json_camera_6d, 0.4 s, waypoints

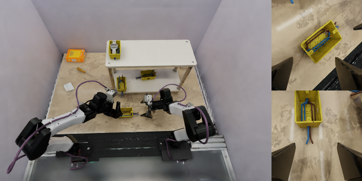R 41 120 995, -93 15 34, 0 -91 41, 85. L -125 131 959, 58 -2 82, 80 23 -56, 86. Camera 983, 3 -50 -87
{"right": {"position": [0.041, 0.120, 0.995], "rotation": [-0.366, -0.384, -0.848, 0.004, -0.912, 0.411], "gripper": 0.085}, "left": {"position": [-0.125, 0.131, 0.959], "rotation": [0.178, -0.972, -0.153, 0.796, 0.233, -0.558], "gripper": 0.086}}

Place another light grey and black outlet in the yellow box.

{"right": {"position": [0.099, 0.138, 1.003], "rotation": [-0.740, -0.316, -0.594, 0.004, -0.885, 0.465], "gripper": 0.086}, "left": {"position": [-0.129, 0.125, 0.951], "rotation": [0.278, -0.879, -0.387, 0.593, 0.474, -0.651], "gripper": 0.086}}
